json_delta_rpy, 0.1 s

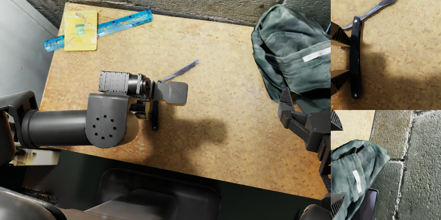R 375 -333 225, 80 21 -56, 26 -97 1, 94. L 311 25 14, 0 -2 -100, -100 -9 0, 41. Camera 187 -159 855, 14 15 -98, 20 -97 -13

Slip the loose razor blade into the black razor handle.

{"left": {"position": {"x": 0.0, "y": 0.4, "z": -0.1}, "grip": 0.38}}
